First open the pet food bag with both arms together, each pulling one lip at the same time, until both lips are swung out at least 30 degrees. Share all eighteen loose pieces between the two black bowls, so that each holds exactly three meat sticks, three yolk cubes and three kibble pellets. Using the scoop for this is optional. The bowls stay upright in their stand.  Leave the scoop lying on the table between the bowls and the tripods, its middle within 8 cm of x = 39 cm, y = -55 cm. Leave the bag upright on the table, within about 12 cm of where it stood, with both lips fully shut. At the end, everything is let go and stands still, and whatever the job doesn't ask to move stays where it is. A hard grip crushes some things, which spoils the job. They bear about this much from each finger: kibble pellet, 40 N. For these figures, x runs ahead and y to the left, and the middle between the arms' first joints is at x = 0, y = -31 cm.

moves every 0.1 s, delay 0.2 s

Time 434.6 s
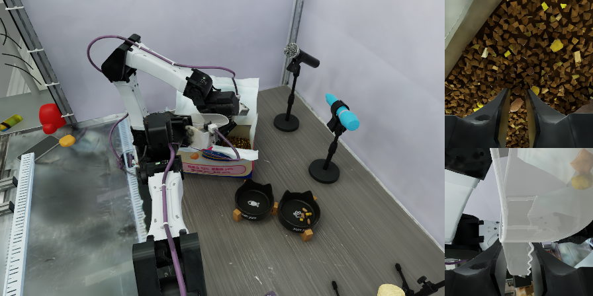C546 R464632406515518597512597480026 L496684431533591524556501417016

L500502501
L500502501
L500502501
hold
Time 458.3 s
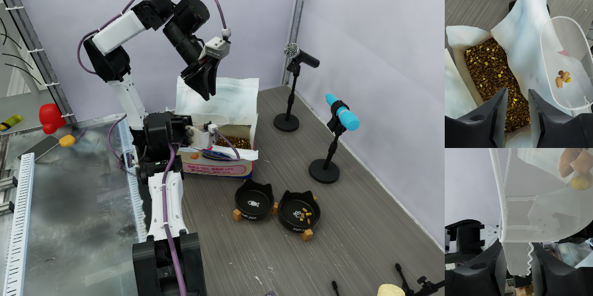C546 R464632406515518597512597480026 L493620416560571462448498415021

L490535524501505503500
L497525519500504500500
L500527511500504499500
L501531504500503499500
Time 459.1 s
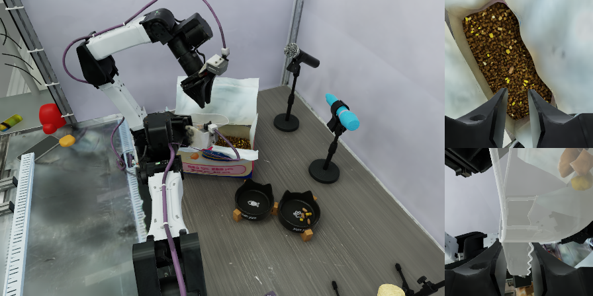C546 R464632406515518597512597480026 L488638427552578465449496414021

L503543505502498498500
L503533504501498498500
L505533504501497498500
L505534504501496498500
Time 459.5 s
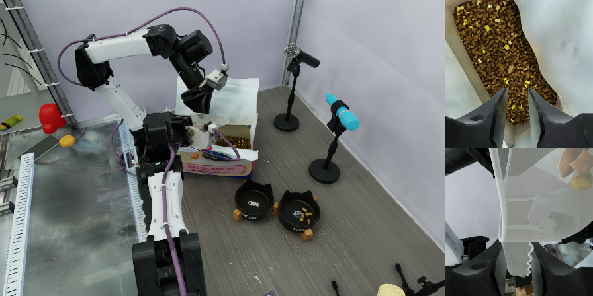C546 R464632406515518597512597480026 L487650428551579466450496414021

L503542504501495499500
L502536504501496499500
L504529502501497498500
L505523501500498497500
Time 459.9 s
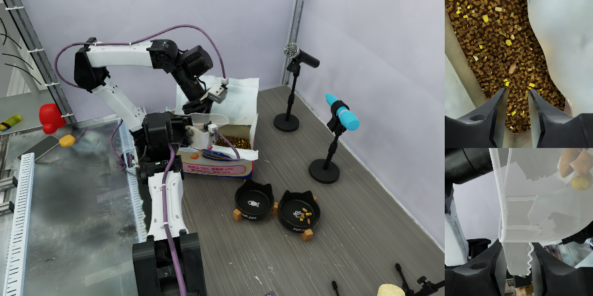C546 R464632406515518597512597480026 L486661429551581470453497412021

L504523500
L502522500
L502519500
L502516499
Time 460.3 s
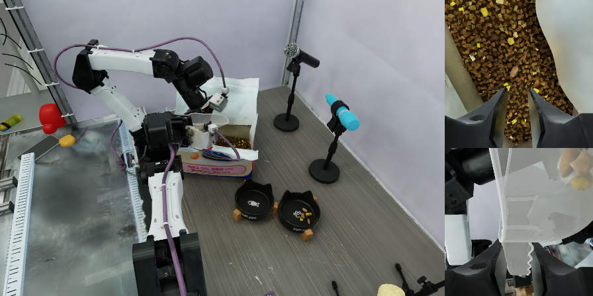C546 R464632406515518597512597480026 L486668430551581472455498411021

L502514500
L501513500500499499500
L501513500
L500514500
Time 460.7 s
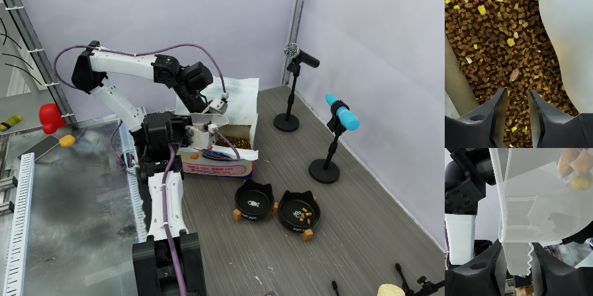C546 R464632406515518597512597480026 L487672430552581472455498411021

L499513499
L499510499
L499507499
L499505499
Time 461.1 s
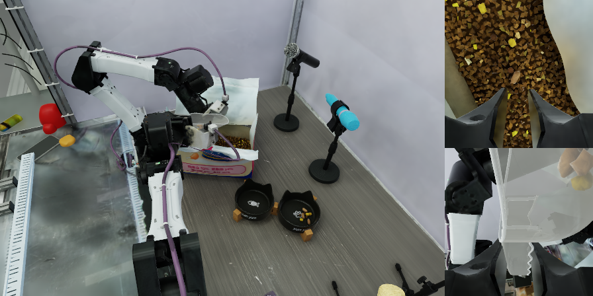C546 R464632406515518597512597480026 L487675430552581473456499410021

L498506499
L498506499
L498505499
L499503499
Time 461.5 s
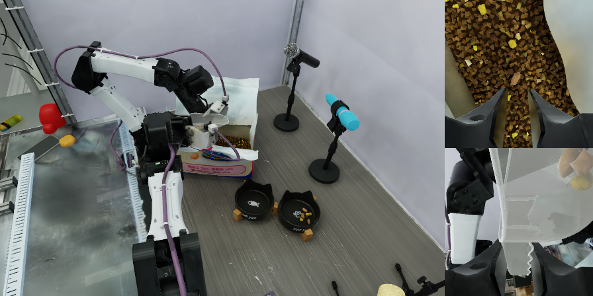C546 R464632406515518597512597480026 L487675430553581473456499410021

hold
hold
hold
hold
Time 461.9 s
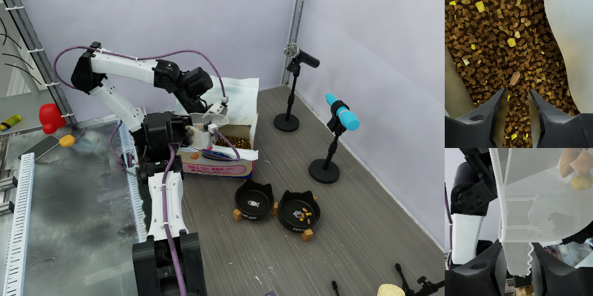C546 R464632406515518597512597480026 L487676430553580473456499410021

L503506500
L506511500
L508514500
L509513500
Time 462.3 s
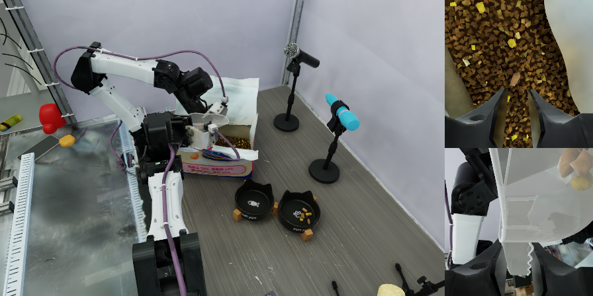C546 R464632406515518597512597480026 L487677430553580473456499410021

L508511500
L506509500
L504508500
L503507501
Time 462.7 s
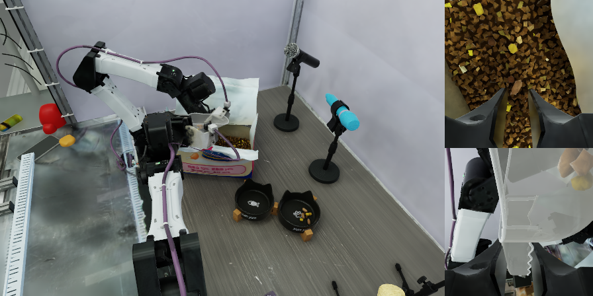C546 R464632406515518597512597480026 L488681430553581473456499410021

L503507501
L502506501
L501505500
L501504500
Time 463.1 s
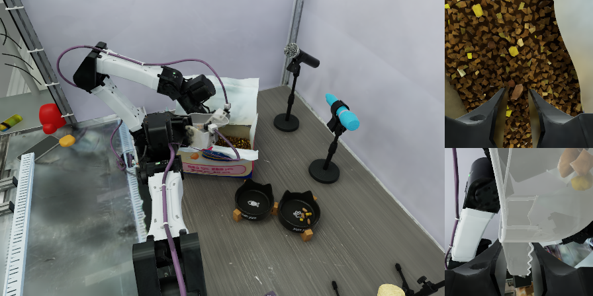C546 R464632406515518597512597480026 L489683430553580473456499410021

L501504500
L501504501
L500504501
L500503501
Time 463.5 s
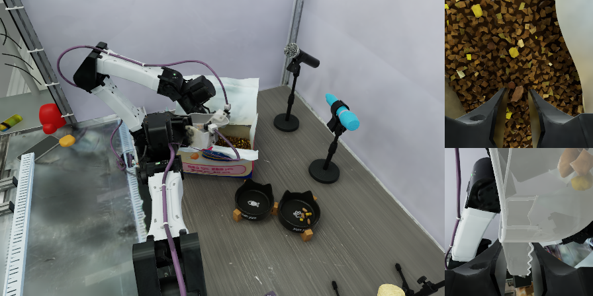C546 R464632406515518597512597480026 L489683430554580473456499410021

L500503500
L500502501
L500502501
L500502501
hold
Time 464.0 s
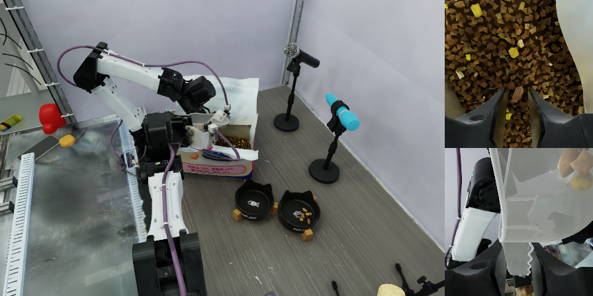C546 R464632406515518597512597480026 L489684430553580473456499410021

hold
hold
hold
hold
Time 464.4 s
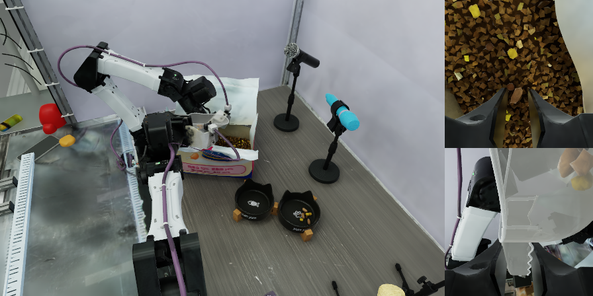C546 R464632406515518597512597480026 L489684429553580472456498410021

L500501501501500500490
L500501501501500500490
L500501501500500501487
L499501501500500501494
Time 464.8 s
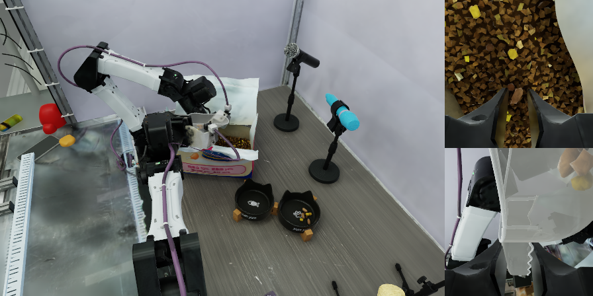C546 R464632406515518597512597480026 L490684429553580472455498411016

L499501501500500501490
L499500501501500501493
L499494501501500501493
L499488501501500501493
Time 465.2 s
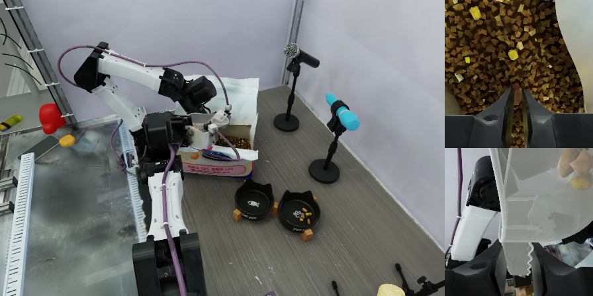C546 R464632406515518597512597480026 L490684429553580471455498411008

L499474501
L499460501
L502463501
L501475501
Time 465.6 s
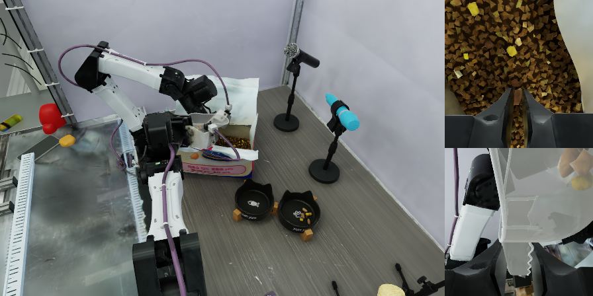C546 R464632406515518597512597480026 L489682430551581472455497411008

L497491501
L497494501
L500493501
L502492501
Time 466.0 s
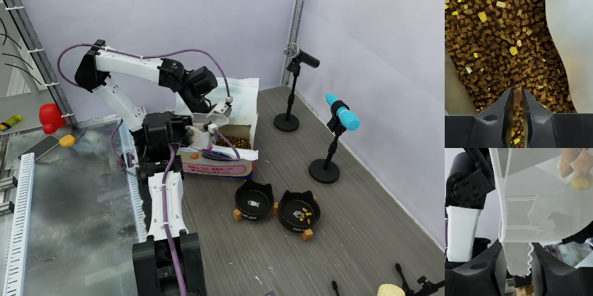C546 R464632406515518597512597480026 L489676430551581472455497411008

L504491500500499497493
L504492500500499497493
L503495500
L501498500
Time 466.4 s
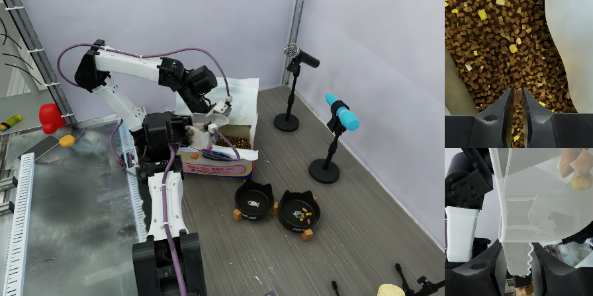C546 R464632406515518597512597480026 L489675430551581472455497411008

hold
hold
hold
L501476498499502498493
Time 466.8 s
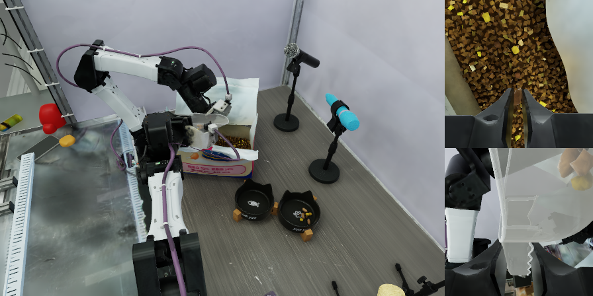C546 R464632406515518597512597480026 L489674430552581472455498411008

L502452497498504497493
L502430495497505496493
L499426493496507497493
L493435492496509501493
L489442492496510504493
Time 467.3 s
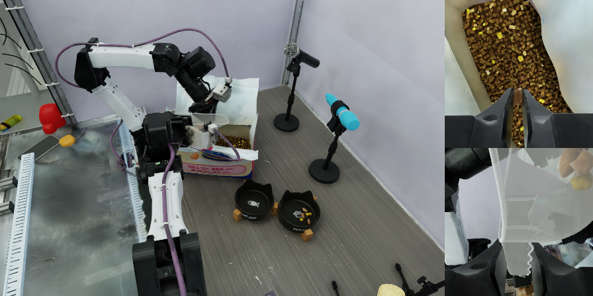C546 R464632406515518597512597480026 L493656430559575471454502411008

L488443485496511504493
L488443479496511503493
L486452462496511504493
L484462447496510504493
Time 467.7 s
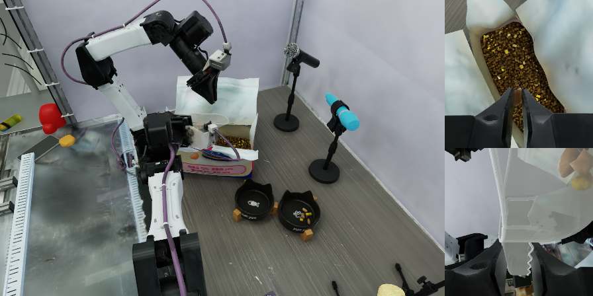C546 R464632406515518597512597480026 L494632428562570466450503414008

L483484442497508506493
L487499449498502507493
L492507457499497506493
L498507470499495505493
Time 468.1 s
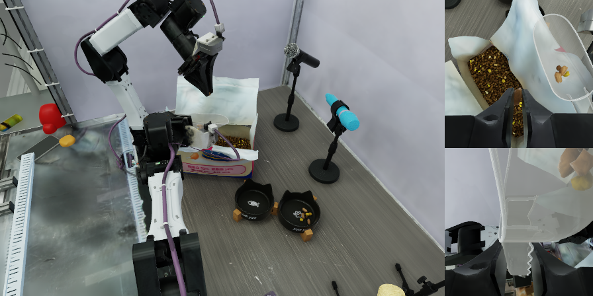C546 R464632406515518597512597480026 L491617412558567454437502423007

L502514476499494502494
L506520481498494500494
L506525481498496499494
L505524481498498499494
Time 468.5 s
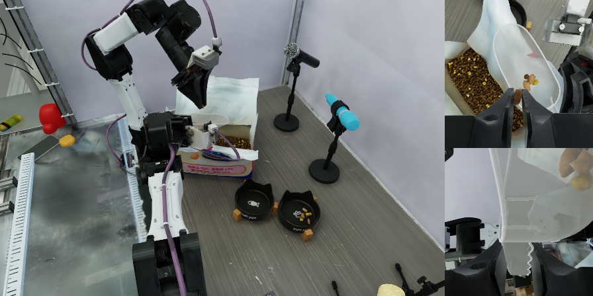C546 R464632406515518597512597480026 L488620402554570454436499423007

L507512486497497497494
L507506490497497497494
L506504493497498497494
L505504495498498498494
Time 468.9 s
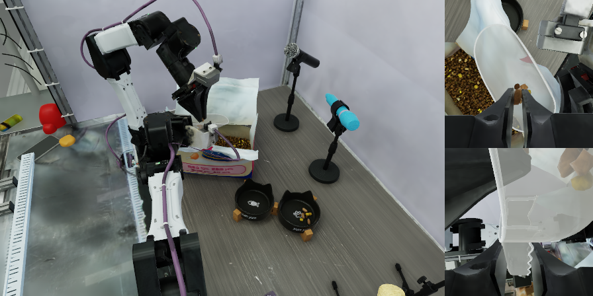C546 R464632406515518597512597480026 L487627398554571455437499422007

L503505495
L503504495499499499514
L502504495499500500509
L502493496499500500507
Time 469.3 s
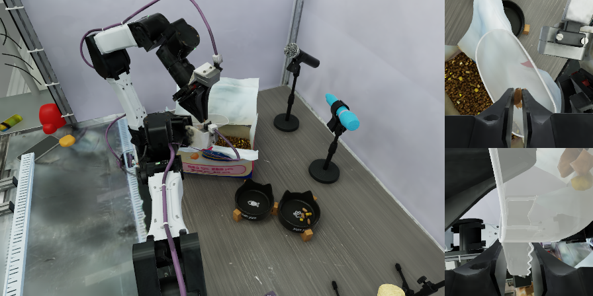C546 R464632406515518597512597480026 L488627397556569455438499421008

L502482496
L502482496
L501489497
L497503500502500503500
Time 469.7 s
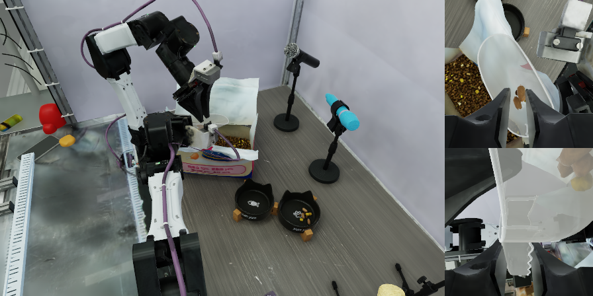C546 R464632406515518597512597480026 L489624397558567454438499421016

L497507500502500504500
L498506499502500503500
L499505498
L499504498
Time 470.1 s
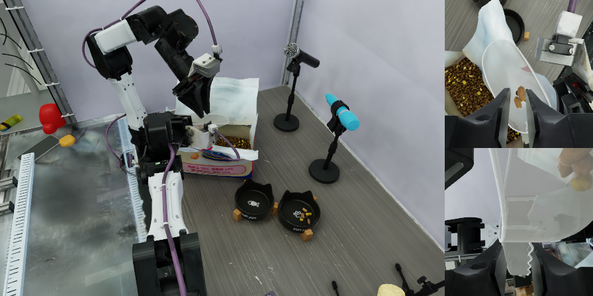C546 R464632406515518597512597480026 L489622397558567454438499421016

hold
hold
L500498501
L501498500
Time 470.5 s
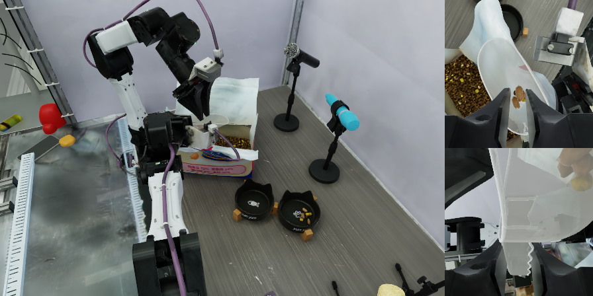C546 R464632406515518597512597480026 L489623396556569455438499421016

hold
hold
hold
L502495514500499501500
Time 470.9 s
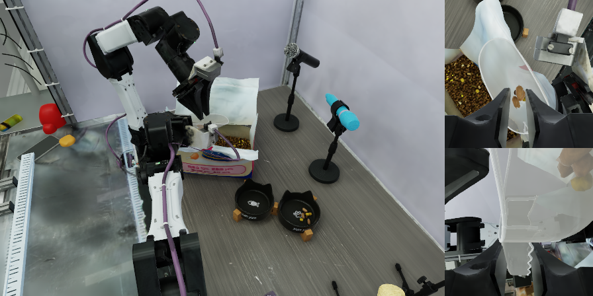C546 R464632406515518597512597480026 L489623396557569455438499421016

L503489528
L504486536500499501500
L502493542501500502500
L499503540502503503500
L497510541503505504500
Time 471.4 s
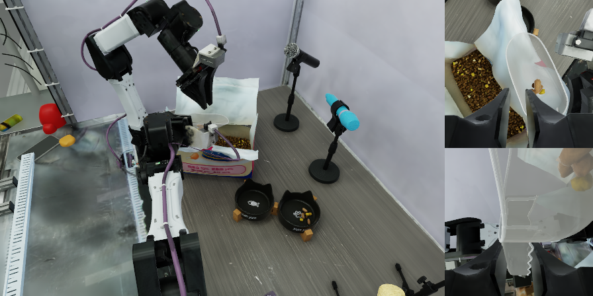C546 R464632406515518597512597480026 L491619405560568458444498417016

L495508529502506503500
L493517523502507503500
L492526519501506504500
L493535524502504505500
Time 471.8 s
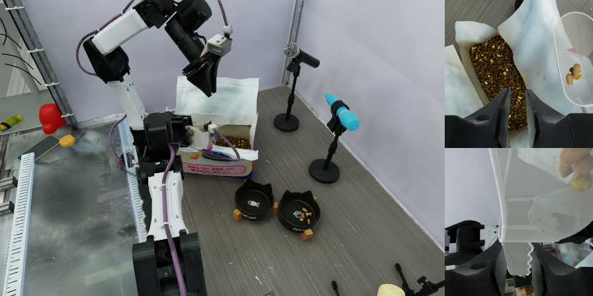C546 R464632406515518597512597480026 L493620418560571462448499415016

L497526518501503503500
L499528510501504502500
L501533504502503502500
L500543505503501504500
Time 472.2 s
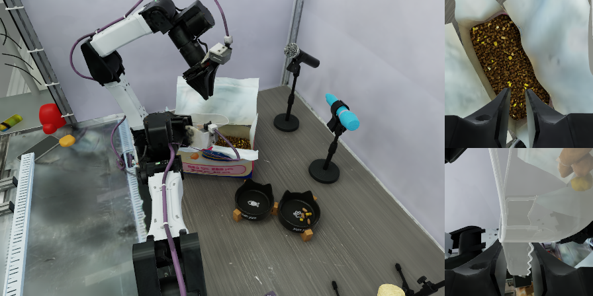C546 R464632406515518597512597480026 L491629426555576465449497414016

L501532504502501502500
L504532504503500501500
L504535503503499500500
L502544504504498502500
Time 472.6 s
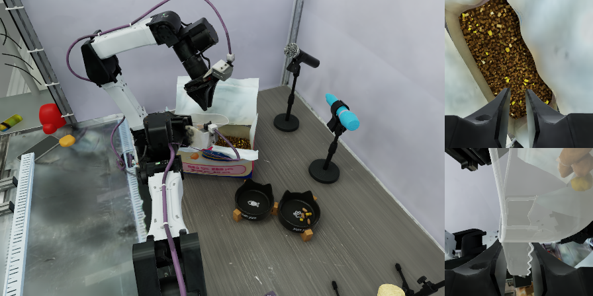C546 R464632406515518597512597480026 L490640427549581466449495414016

L502534503503498501500
L504533502503498501500
L504535501503497501500
L501543501503496503500
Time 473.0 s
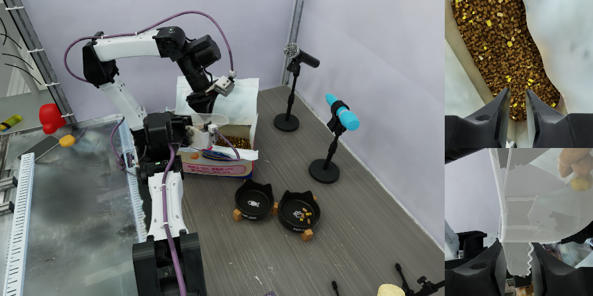C546 R464632406515518597512597480026 L489652428546584471451496413016

L501536500503497502500
L502530500502497500500
L504524500
L502525500500498499500
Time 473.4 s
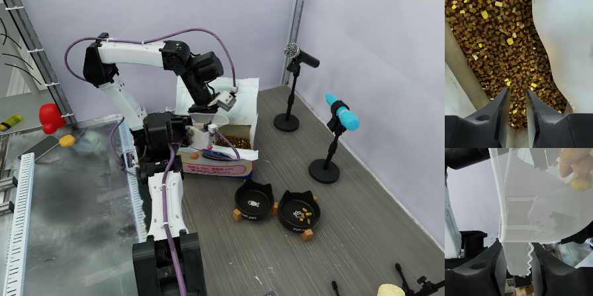C546 R464632406515518597512597480026 L489663428542587475453497412016

L501522500
L501518500
L501515499500500499500
L500514499
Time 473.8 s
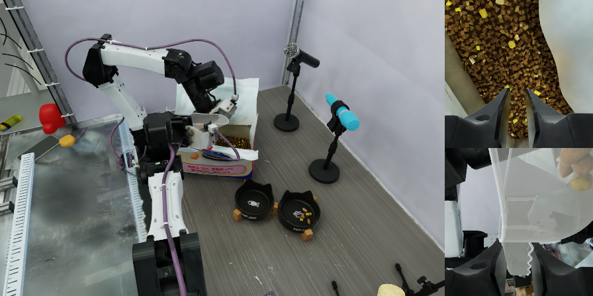C546 R464632406515518597512597480026 L489670429542588477455498411016

L500513499
L498515499500500500500
L498515500
L498512499
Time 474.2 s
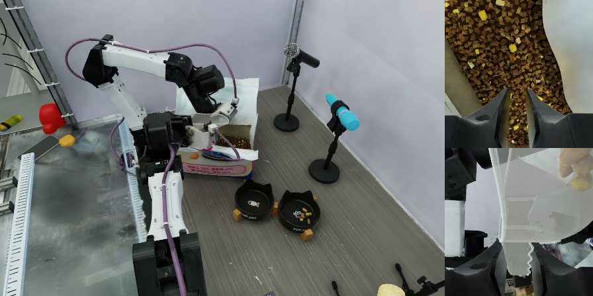C546 R464632406515518597512597480026 L490673429543588478455499411016

L498509499
L498507499
L497507499
L496507499
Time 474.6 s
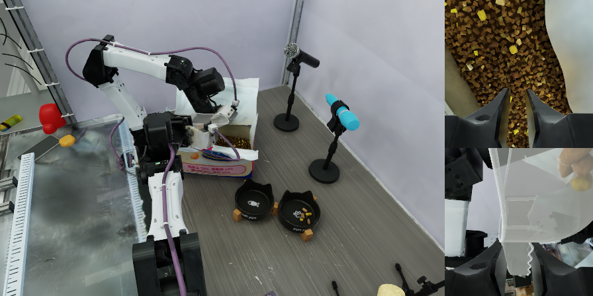C546 R464632406515518597512597480026 L490674429543588478455500410016

L496507499
L496505499
L498502499
hold
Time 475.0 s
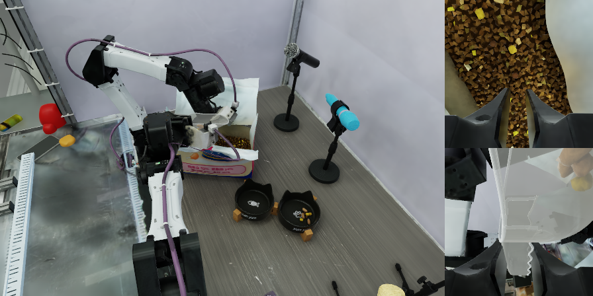C546 R464632406515518597512597480026 L490676429542588478455499410016

hold
hold
hold
hold
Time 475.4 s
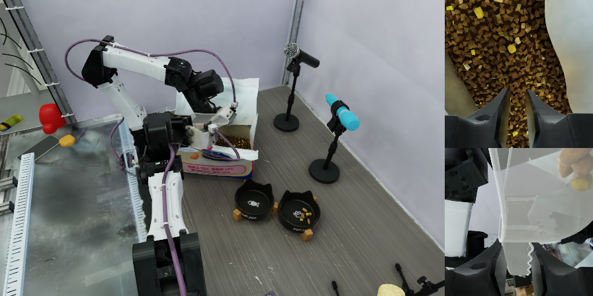C546 R464632406515518597512597480026 L489676429543588478455499410016

L502507500
L505512501
L506515501
L508514501
L508511501
L507510501
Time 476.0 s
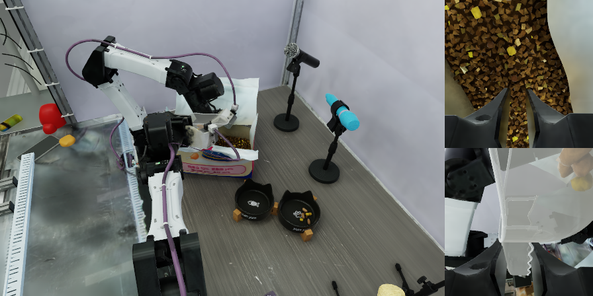C546 R464632406515518597512597480026 L490679429543588478455499410016

L505510501
L503510501
L502508501
L502506501
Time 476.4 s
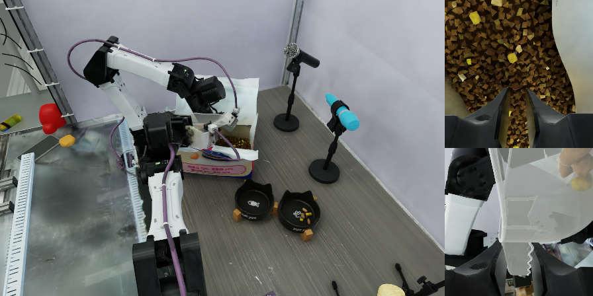C546 R464632406515518597512597480026 L491682429543588478455499410016

L502505501
L502505501
L502505501
L502504501
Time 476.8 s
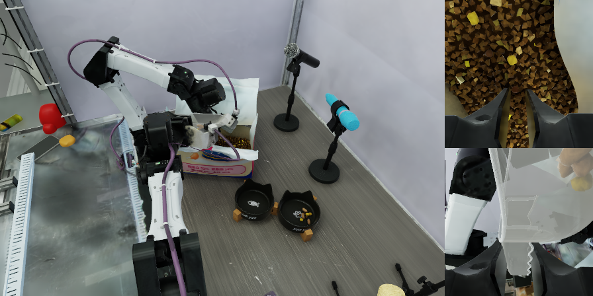C546 R464632406515518597512597480026 L491683428543587478455500410016

L501504501
L501504501
L500505502
L500504502
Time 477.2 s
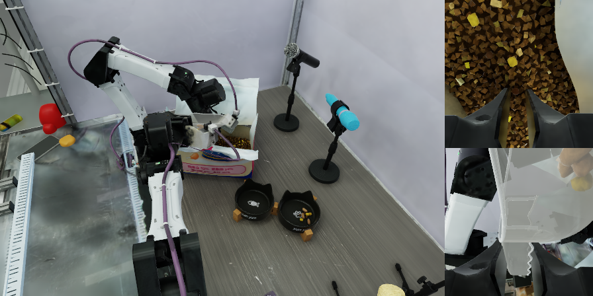C546 R464632406515518597512597480026 L491683428544587478455500410016

L500502502
L501501502
hold
hold
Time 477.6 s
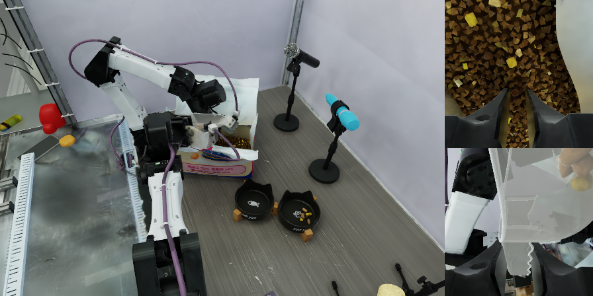C546 R464632406515518597512597480026 L491684428543587477455499410016

hold
hold
hold
L500501501500499501485
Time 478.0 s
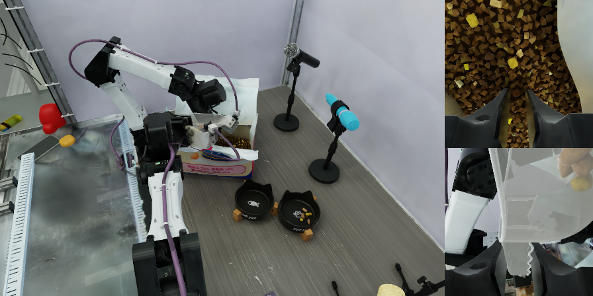C546 R464632406515518597512597480026 L491684429543587477455499411016

L500501501500499501485
L499501501501499501491
L499501501501499501495
L499501501501499501495
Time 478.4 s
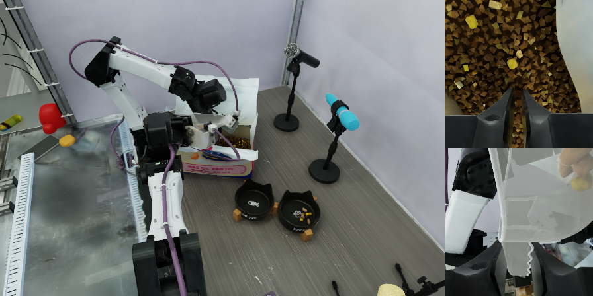C546 R464632406515518597512597480026 L492684428543587476455498411006

L499501501501499501495
L499494501
L499488501
L499474501
L499460501
L500462500
L498474500
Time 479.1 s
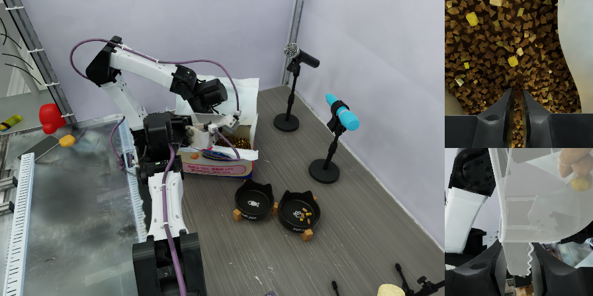C546 R464632406515518597512597480026 L491682429541588477455498411006

L494490501
L494494501
L497492500
L500491500
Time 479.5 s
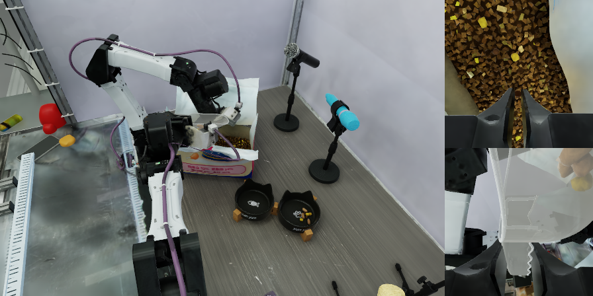C546 R464632406515518597512597480026 L492676429541588477455498411006

L501491499
L503492499500500497495
L502495499
L501498500
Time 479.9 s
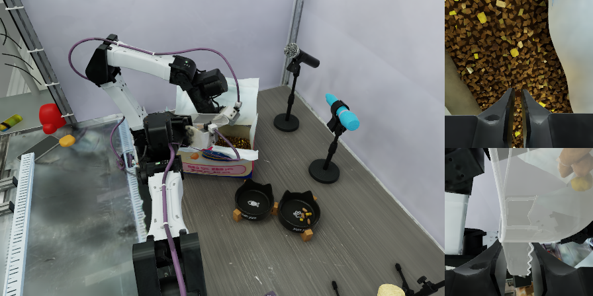C546 R464632406515518597512597480026 L491675429541588478455498411006

hold
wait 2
L500476499498501497495
L500452497496503494495
L501430496494505491495
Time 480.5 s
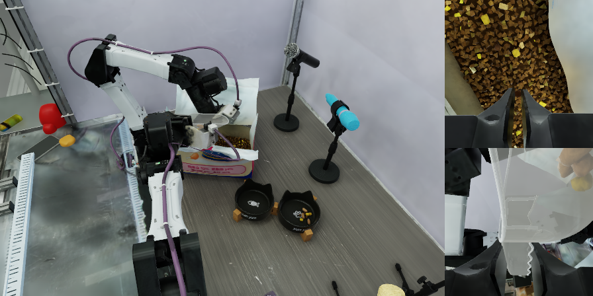C546 R464632406515518597512597480026 L491674429542588478455499411006

L498423494492507491495
L492428494492509494495
L489434493493510496495
L489438486493512497495
